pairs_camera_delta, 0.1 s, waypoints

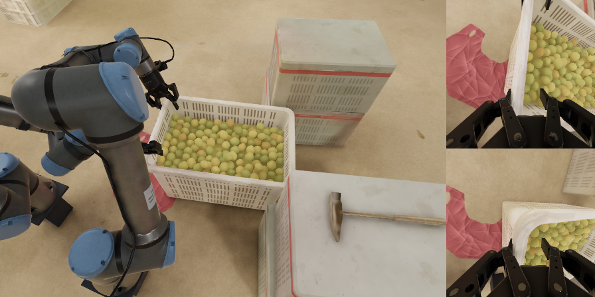R -212 -157 1075, 38 73 57, 92 -23 -33, 57. L -245 21 943, 36 22 91, 92 -22 -31, 57. Camera 1073, 0 -57 -82

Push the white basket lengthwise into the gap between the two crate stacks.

R: position x=+10 y=-1 z=-6 rotation rx=+0.1 ry=+0.6 rz=-0.4 grip=-1 | L: position x=+6 y=-2 z=-4 rotation rx=+0.1 ry=+0.4 rz=-0.1 grip=-1
